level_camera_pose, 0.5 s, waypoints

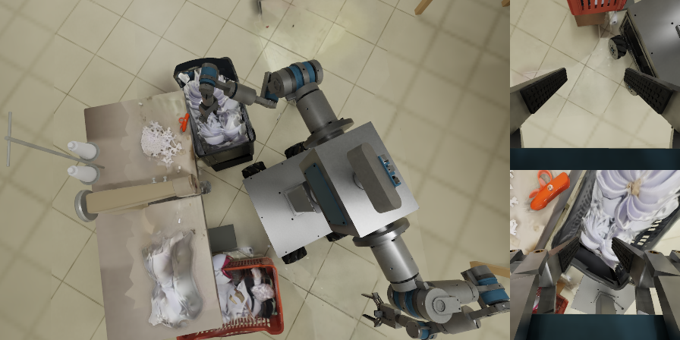R -228 1331 485, -12 99 5, 68 5 73, 57. L 556 1498 -460, -38 93 -1, 0 1 100, 92. Base. Camera 1394, 0 99 16, 100 0 0
R443833371488599505568505573057 L639875135462593499500501600092 B500500500

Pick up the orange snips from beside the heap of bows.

R428827375495600504595504530058 L639875135462593499500501600093
